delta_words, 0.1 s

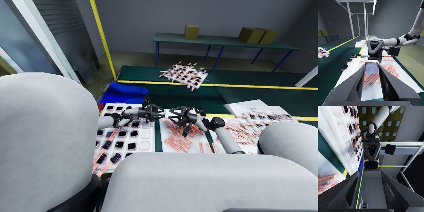R 83 429 361, -97 0 23, 0 -100 1, 56. L 38 425 364, 100 0 -2, -2 0 -100, 36. Base. Camera 567, 3 71 70, 100 -4 0

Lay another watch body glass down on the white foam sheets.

R left 1 up 1 tipaway 0 open 1 L near 1 tipaway 0 close 11 B500500500
